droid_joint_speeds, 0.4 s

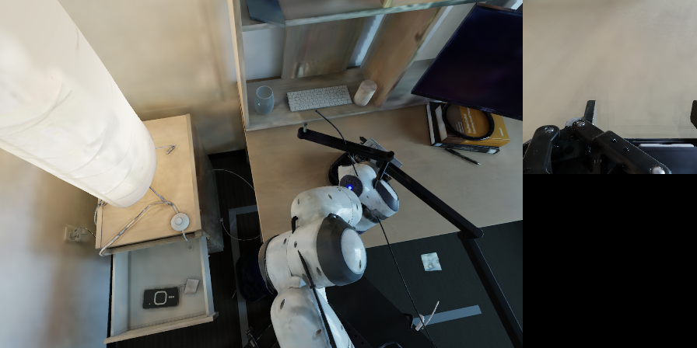R joints -15 70 -55 -112 -18 198 -97, 287 -674 76, -5 -77 -64, -100 7 -1, 88. Camera 324 -60 981, 26 -27 -93, -71 -70 0

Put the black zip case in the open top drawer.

[0.01, -0.68, 0.31, -0.41, -0.06, -0.48, -0.06, 0.00]
